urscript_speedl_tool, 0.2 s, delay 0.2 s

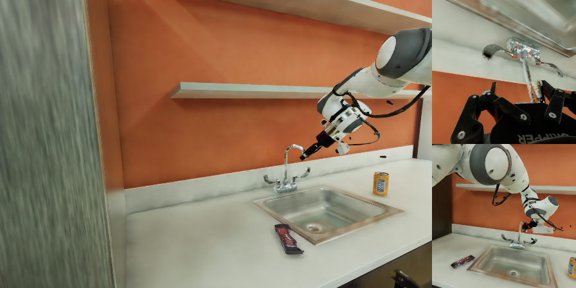R 433 230 1039, -54 72 44, -63 0 -78, 84. Camera 398, 0 14 99, 100 3 0

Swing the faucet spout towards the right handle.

speedl(in_tool([-0.006, -0.029, 0.005, -0.09, 0.02, -0.10]), a=5)
rq_move(0)
